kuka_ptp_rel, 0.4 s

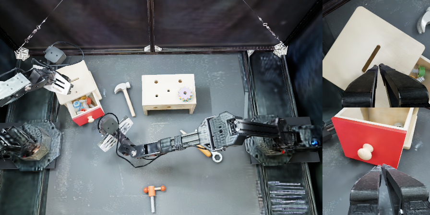R joints 6 48 -18 -90 46 114, 78 199 66, 65 68 -35, 72 -69 0, 0. L joints 50 -38 51 8 46 -15, 214 316 161, 45 -27 -85, -50 -87 0, 0. Camera -203 -20 1025, 33 -1 -94, -2 -100 1

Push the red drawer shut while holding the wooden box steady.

R: PTP_REL {A1 -0.09, A2 0.07, A3 -0.22, A4 0.15, A5 -0.02, A6 -0.19}
L: PTP_REL {A1 0.01, A2 0.12, A3 -0.04, A4 -0.03, A5 0.07, A6 0.03}
